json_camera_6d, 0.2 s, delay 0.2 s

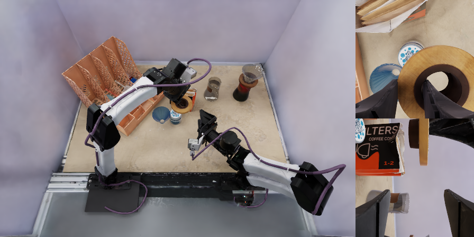R 100 -4 875, -69 -60 41, 3 -59 -81, 67. L -4 -94 909, 34 5 94, 75 59 -30, 31. Camera 955, 1 -49 -87
{"right": {"position": [0.100, -0.004, 0.875], "rotation": [-0.725, 0.543, -0.425, 0.031, -0.590, -0.807], "gripper": 0.067}, "left": {"position": [-0.004, -0.094, 0.909], "rotation": [0.570, -0.805, -0.165, 0.748, 0.591, -0.302], "gripper": 0.031}}

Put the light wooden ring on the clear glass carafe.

{"right": {"position": [0.075, -0.005, 0.865], "rotation": [-0.652, 0.658, -0.377, -0.004, -0.500, -0.866], "gripper": 0.068}, "left": {"position": [0.003, -0.101, 0.911], "rotation": [0.561, -0.805, -0.192, 0.740, 0.592, -0.320], "gripper": 0.013}}
